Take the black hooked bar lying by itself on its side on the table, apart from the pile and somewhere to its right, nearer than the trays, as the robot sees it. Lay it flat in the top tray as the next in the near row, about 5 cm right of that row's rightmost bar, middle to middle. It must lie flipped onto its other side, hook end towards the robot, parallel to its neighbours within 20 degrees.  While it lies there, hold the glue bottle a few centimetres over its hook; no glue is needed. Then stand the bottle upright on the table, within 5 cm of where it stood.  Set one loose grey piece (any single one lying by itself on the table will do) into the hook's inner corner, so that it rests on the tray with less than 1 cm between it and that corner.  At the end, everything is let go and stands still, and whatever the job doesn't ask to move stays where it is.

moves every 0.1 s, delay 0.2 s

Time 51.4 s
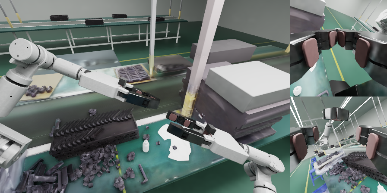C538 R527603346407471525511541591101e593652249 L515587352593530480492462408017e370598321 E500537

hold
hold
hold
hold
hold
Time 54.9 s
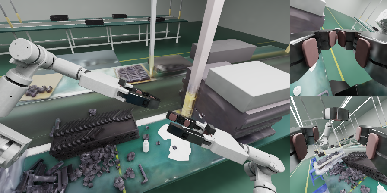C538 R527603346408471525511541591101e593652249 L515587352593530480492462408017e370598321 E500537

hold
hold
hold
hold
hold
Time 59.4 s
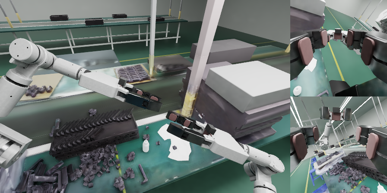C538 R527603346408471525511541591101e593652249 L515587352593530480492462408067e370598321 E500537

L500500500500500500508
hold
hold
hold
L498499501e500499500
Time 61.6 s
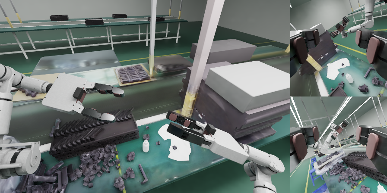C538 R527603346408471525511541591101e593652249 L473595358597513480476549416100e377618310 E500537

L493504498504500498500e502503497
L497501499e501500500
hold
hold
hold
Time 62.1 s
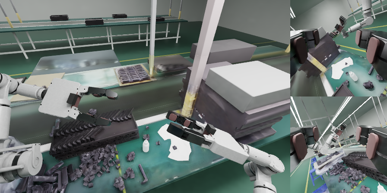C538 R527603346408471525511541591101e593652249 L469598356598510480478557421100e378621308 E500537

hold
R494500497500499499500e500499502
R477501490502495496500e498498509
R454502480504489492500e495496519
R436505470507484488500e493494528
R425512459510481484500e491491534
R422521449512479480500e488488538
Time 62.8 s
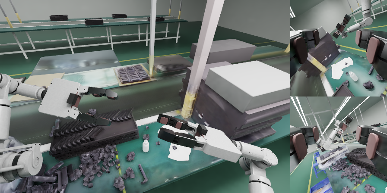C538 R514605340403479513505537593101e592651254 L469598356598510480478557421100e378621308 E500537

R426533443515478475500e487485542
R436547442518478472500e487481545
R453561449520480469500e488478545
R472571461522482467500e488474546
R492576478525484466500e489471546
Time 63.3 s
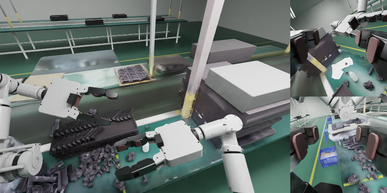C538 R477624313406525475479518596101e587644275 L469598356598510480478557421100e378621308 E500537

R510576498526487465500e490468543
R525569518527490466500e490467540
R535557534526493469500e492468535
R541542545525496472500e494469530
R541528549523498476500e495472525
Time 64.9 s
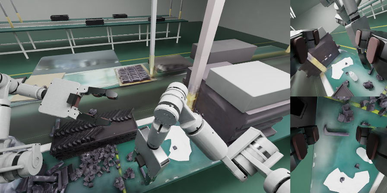C538 R499676331486598513453482586077e579616308 L469598356598510480478557421100e378621308 E500537

R499506491496498495473e480499492
R499506491496499495505e480500490
R498508487494499495500
R498507488495498494500
R499506490496499495507
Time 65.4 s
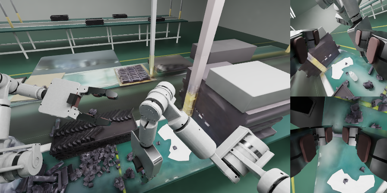C538 R499679327495600504450494586032e571614306 L469598356598510480478557421100e378621308 E500537

R499508495
R500512499e497510490
R500514500500500500507e498513489
R499510497
R500510499
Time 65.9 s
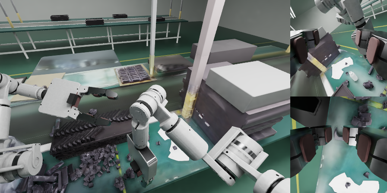C538 R499684324501600500448501586036e566614304 L469598356598510480478557421100e378621308 E500537

R500512500500499500506
R501514500
R501510500
R500507499500500500507e498506493
R500505500e498506493
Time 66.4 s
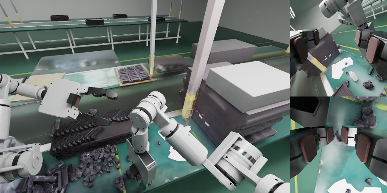C538 R498690323500600499447501585033e566617301 L469598356598510480478557421100e378621308 E500537

R499506499
R500506500500500500506
R500506499
R500506499
R503503502
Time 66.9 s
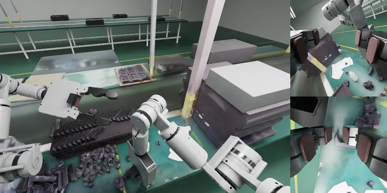C538 R499693324500600499448500585033e567620299 L469598356598510480478557421100e378621308 E500537

R506501504500500500495
R504501503500500500482
R501501501500500500491
hold
hold
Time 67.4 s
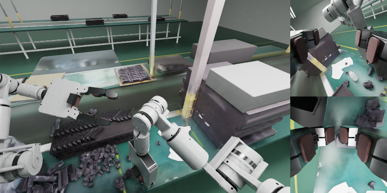C538 R500695325500600500447500585017e568620299 L469598356598510480478557421100e378621308 E500537

hold
hold
R500496500500500500508
R500493500
R500489500
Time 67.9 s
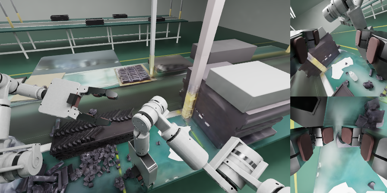C538 R500695324500600500447501585018e568620299 L469598356598510480478557421100e378621308 E500537

R500486500
R500485500e494496500
R499485500e494496499
R498491500
R500491500503500505500
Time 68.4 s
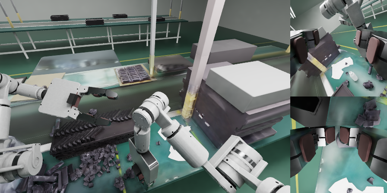C538 R501689324501600499448501585017e567619300 L469598356598510480478557421100e378621308 E500537

R500488500507500509500
R502493501505500506500
R501492500505500506500
R500488500508501509500
R501492499505500506500
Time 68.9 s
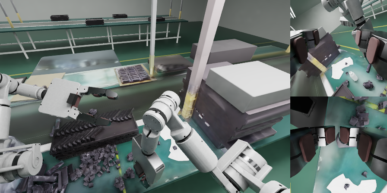C538 R500683325491599508448489585017e571623299 L469598356598510480478557421100e378621308 E500537

R502498499
hold
hold
hold
R497499498499501502500e501501499
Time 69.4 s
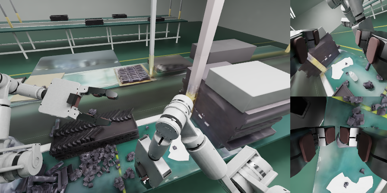C538 R500681325485598513449481584017e576627296 L469598356598510480478557421100e378621308 E500537

R488496491495504507500e503504496
R477490483490509513500e505508493
R469482478485513518500e507511489
R463471477481517522500e509514486
R461458480477520526500e512516483
R465443487474522528500e515518480
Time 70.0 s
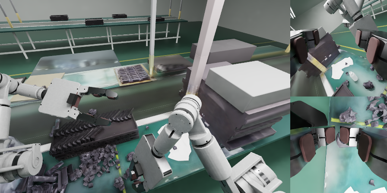C538 R489675317464593501467487593017e579631293 L469598356598510480478557421100e378621308 E500537

R474430499471525529500e516518478
R486420512470526530500e518519475
R502415525469526531500e520519473
R519414535469525530500e520517473
R536417542470523529500e519515474
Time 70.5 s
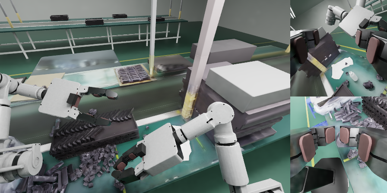C538 R474638316418555488507530595017e586640282 L469598356598510480478557421100e378621308 E500537

R549423545473521527500e518513475
R558433543476518525500e518511477
R560445537480515522500e516509479
R555458531484512517500e513506483
R543470522489508513500e510504488
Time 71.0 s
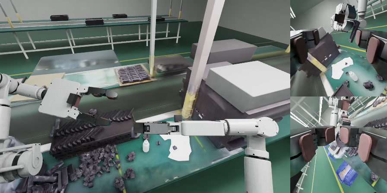C538 R496597336401505509509577563017e595647269 L469598356598510480478557421100e378621308 E500537

R527483512494504508500e506502492
R510495504497502503500e502501497
R502499501
hold
hold
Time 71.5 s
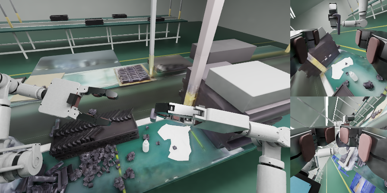C538 R512586344403490520502586551017e599649264 L469598356598510480478557421100e379621307 E500537

hold
L519505498499500501500e511505498
L560513491e534518492
L589510482e552526486
L573501481501501499500e544519488
L533497489e521508494
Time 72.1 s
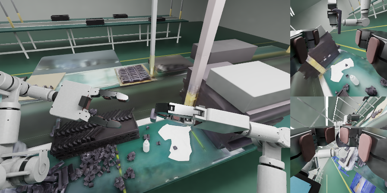C538 R512586344403490520502586551017e599649263 L484601355598511481478556420100e385625306 E500537

L506499497
hold
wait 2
L504502500499500500460
L508504499498500500460
L505502499499500500487
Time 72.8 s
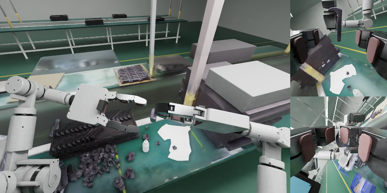C538 R512586344403490520502586551017e599649263 L498601350597510480478557421077e396630303 E500537

L505502499499501500486
L507504499
L506503499
L505502499499500500505e496502498
L505502499e494502497
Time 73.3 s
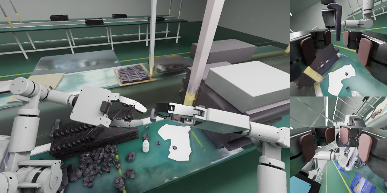C538 R512586344403490520502586551017e599649263 L501603350597510479477555420043e397630302 E500537

L505504499499500501500
L503503499499500500505
L503501499
L504500499
L505499499
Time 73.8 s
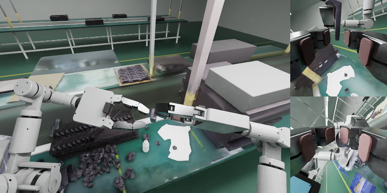C538 R512586344403490520502586551017e599649263 L503605349597510479477554419043e396631301 E500537

L504500499500500500507
L503500499e494500499
L503500499e493500499
L502501499
L502501500500500500505
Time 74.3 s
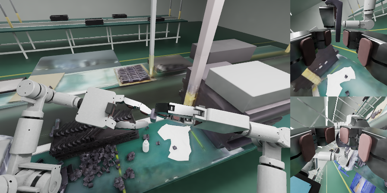C538 R512586344403490520502586551017e599649263 L506604349597509479478554419040e397632301 E500537

L502500500
L502500499
L502500499
L503500500
L503500500
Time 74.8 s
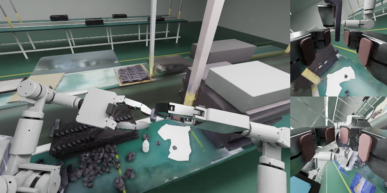C538 R512586344403490520502586551017e599649263 L506605349597509479477553419043e396632301 E500537

L502500499e495499500
L502500499500500500506e494499500
L502501499
L502500500
L501500500
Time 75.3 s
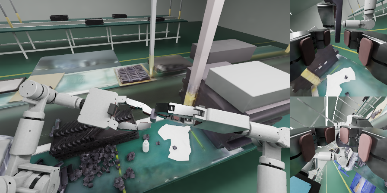C538 R512586344403490520502586551017e599649263 L508605349597509479478553419042e396632300 E500537

L501499500500500500507
hold
hold
hold
hold
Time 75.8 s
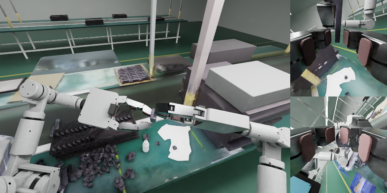C538 R512586344403490520502586551017e599649263 L508605348597509479477553419040e396632300 E500537

hold
hold
L500500500500500500505
hold
hold
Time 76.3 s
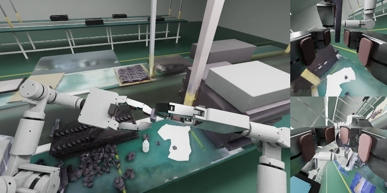C538 R512586344403490520502586551017e599649263 L508605348597509479477553419043e396632300 E500537

hold
L500500500500500500506
hold
hold
hold
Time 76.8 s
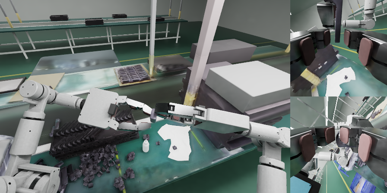C538 R512586344403490520502586551017e599649263 L508605349597509479478553419042e396632300 E500537

L500499500500500500507
hold
hold
L500500500500500500505
hold
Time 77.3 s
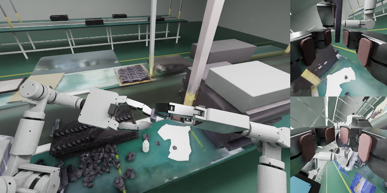C538 R512586344403490520502586551017e599649263 L508605349597509479478553419040e396632300 E500537

hold
hold
L500500500500500500506
hold
hold
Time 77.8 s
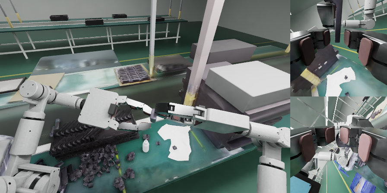C538 R512586344403490520502586551017e599649263 L509605349597509479478553419044e396632300 E500537

L500499500500500500505
L500499500500500500505
hold
hold
L500500500500500500506
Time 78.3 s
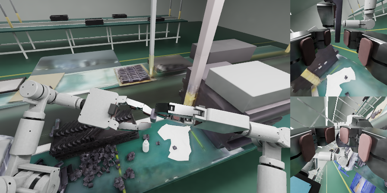C538 R512586344403490520502586551017e599649263 L509605349597509479478553419040e396632300 E500537

hold
hold
hold
L500500500500500500507
hold
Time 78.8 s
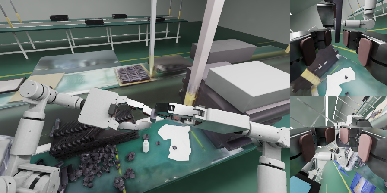C538 R512586344403490520502586551017e599649263 L509605349597509479478553419041e396632300 E500537

hold
hold
hold
hold
hold
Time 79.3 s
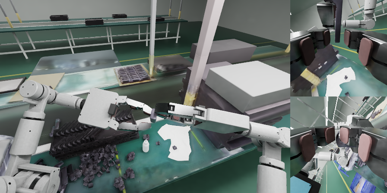C538 R512586344403490520502586551017e599649263 L509605349597509479477553419043e396632300 E500537

L500499500500500500506
hold
hold
hold
L499500500500500500507
